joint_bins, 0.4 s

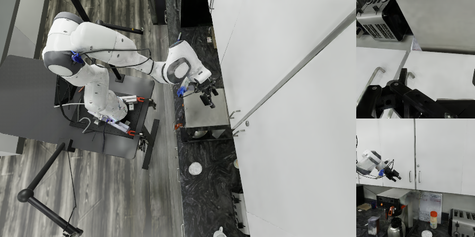R joints 15 -9 -6 -135 -65 151 60, 602 51 552, 64 -33 -69, 12 93 -34, 88. Camera 491 -353 1421, -6 30 -95, 98 19 0

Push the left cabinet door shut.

done
